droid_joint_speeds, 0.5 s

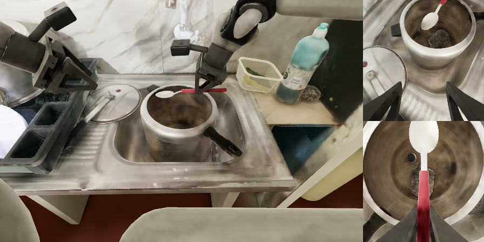R joints -89 35 -72 -103 50 53 -44, 471 13 123, 5 34 -94, 99 -12 1, 13. L joints -82 103 -72 -121 59 19 -53, 402 267 198, 37 -60 -71, -85 -53 0, 52. Torso joints 519. Base. Camera 63 61 419, 69 0 -72, 0 -100 0

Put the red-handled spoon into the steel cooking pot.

[0.02, -0.74, -0.22, 0.46, -0.23, 0.44, 0.02, 0.92, 0.00, 0.00, 0.00, 0.00, 0.00, 0.00, 0.00, 0.40, 0.000, 0.000, 0.000, -0.003]
